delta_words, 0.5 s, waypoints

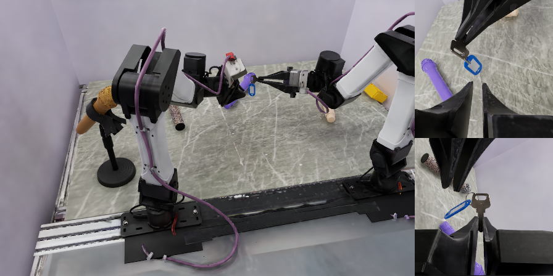R 168 503 864, -100 -4 4, 5 -90 44, 7. L 103 528 835, 90 17 39, 31 37 -87, 14. Camera 687, 0 65 76, 100 1 0

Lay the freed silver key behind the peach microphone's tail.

R left 2 up 10 near 2 tipaway 23 tipright 5 close 7 L left 8 up 18 tipaway 24 ccw 2 tipleft 1 close 1
